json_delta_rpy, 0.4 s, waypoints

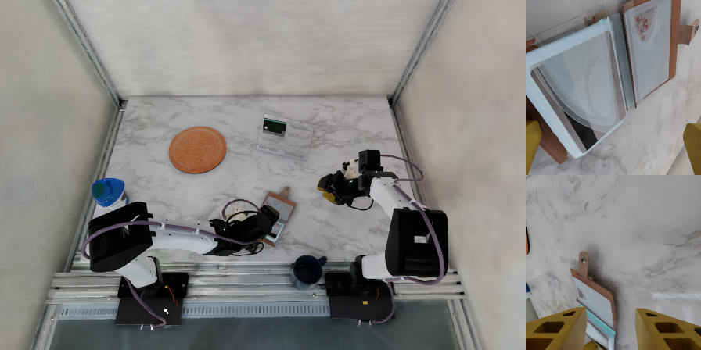R 279 -212 78, 30 62 -73, -35 -64 -68, 31. L 170 -30 45, 50 -46 -73, 54 -50 68, 91. Camera -173 -10 954, 51 -1 -86, -1 -100 1

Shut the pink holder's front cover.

{"right": {"position": {"x": -0.1, "y": 0.2, "z": 0.1}, "grip": 0.32}, "left": {"position": {"x": 5.5, "y": -5.7, "z": 8.3}, "rotation": {"roll": 0.3, "pitch": -0.3, "yaw": -0.2}, "grip": 1.00}}
